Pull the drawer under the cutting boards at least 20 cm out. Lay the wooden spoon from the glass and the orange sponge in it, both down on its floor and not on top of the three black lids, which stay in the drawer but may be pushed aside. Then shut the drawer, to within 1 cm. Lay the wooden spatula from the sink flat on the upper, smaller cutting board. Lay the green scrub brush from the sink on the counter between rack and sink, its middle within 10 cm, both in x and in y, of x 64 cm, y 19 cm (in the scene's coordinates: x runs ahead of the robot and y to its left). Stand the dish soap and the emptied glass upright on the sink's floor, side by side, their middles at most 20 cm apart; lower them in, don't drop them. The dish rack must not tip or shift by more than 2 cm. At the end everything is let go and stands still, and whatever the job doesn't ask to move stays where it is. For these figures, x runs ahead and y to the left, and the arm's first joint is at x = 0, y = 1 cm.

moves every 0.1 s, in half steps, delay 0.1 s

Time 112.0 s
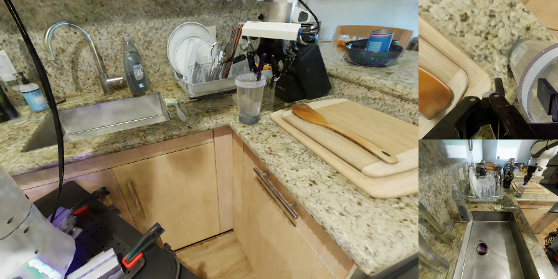C532 R539560410492600504413491549041e446467343

R501512509
R500512507500498500460
R500512507500498500460
R500512507500498500461
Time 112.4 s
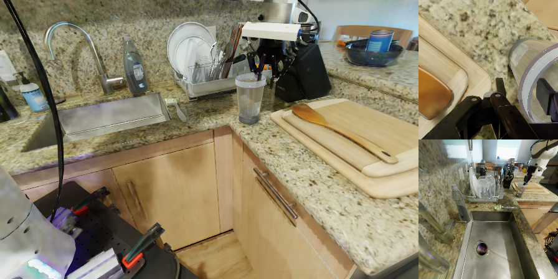C532 R539560410493600504413491549035e446467343

R500510507500498500471
R500500507500498500480
R502490503500498500489
R504470502500498500494
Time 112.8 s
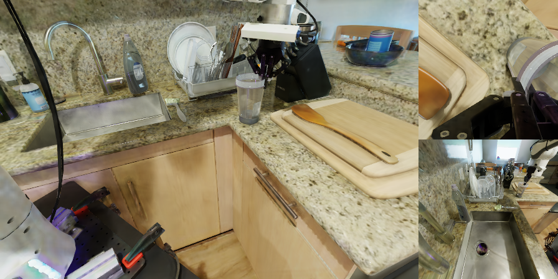C532 R538560411492600504413491548007e446467343

R503454501500498500494
R503424501500498500494
R501398497
R499410494
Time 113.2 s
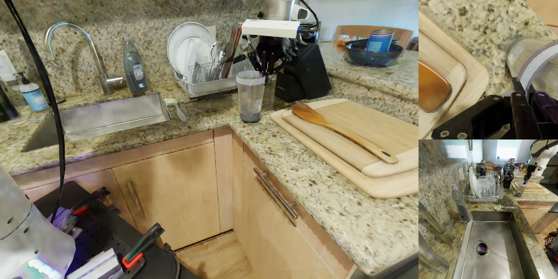C532 R539555413493600505412491548007e446466343

R500432488
R501460486
R500480484495502503494
R501484486495502503494
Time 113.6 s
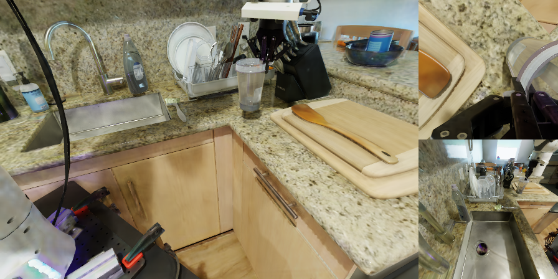C532 R538549413493600506412491547007e445465342

R503486486
R505488492
R504494495
R501498502
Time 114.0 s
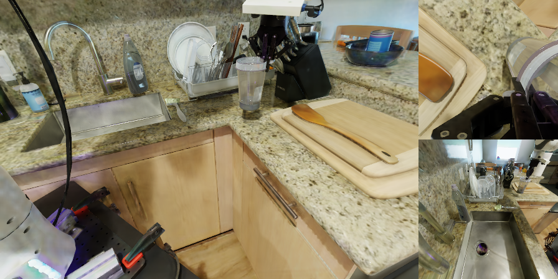C532 R539547411492600505413491548007e445465341

hold
R499504503
R499504503
hold
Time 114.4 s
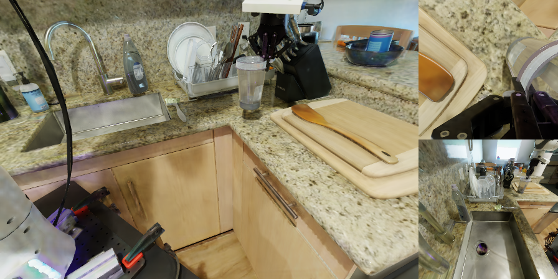C532 R539546411492600504413491548007e445465342

hold
hold
hold
hold
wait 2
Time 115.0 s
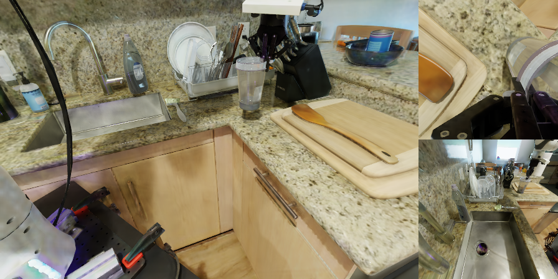C532 R539547411492600504413491548007e445465342

hold
R498486501
R495472503
R468458509
R442448511
R413452514
R393458512
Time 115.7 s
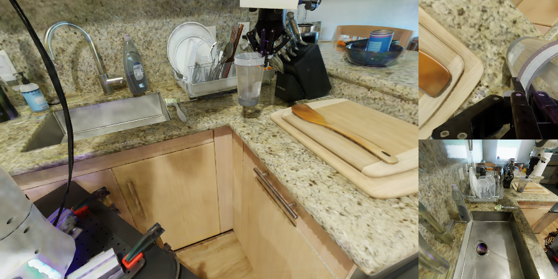C532 R537543414493600505413491548007e444464341

R380468506
R377482501
R377490496
R381496496
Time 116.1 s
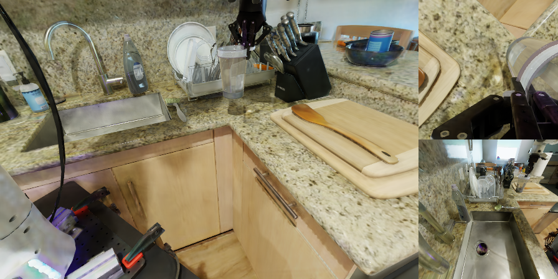C532 R521538418492600504413491548007e436458339

R381500496
R381504496
R383504495
R383508495
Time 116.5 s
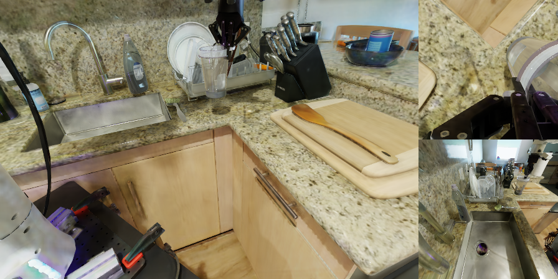C532 R506538421491600503413491548007e429452335

R385510494
R386510493
R388514492
R389514494
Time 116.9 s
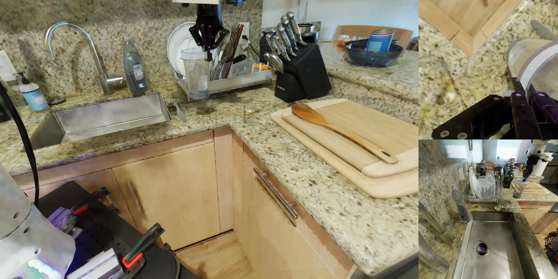C532 R491539424491600503413491548007e423449331

R391516493
R392518494
R392520494
R395522495
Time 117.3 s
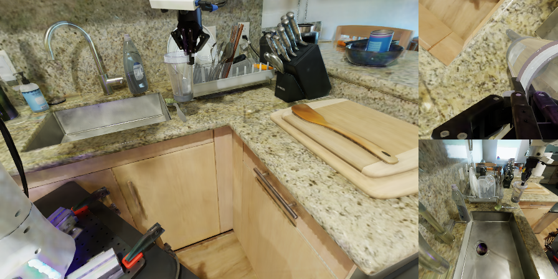C532 R476542426491600503413491548007e418446328

R396526497
R398530497
R401532498
R405536501
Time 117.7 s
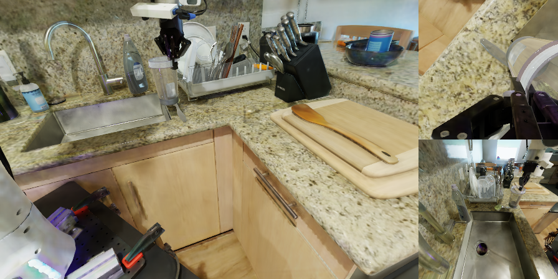C532 R462546429491600503413491548007e414445326

R409540503
R413544505
R421552508
R426560509
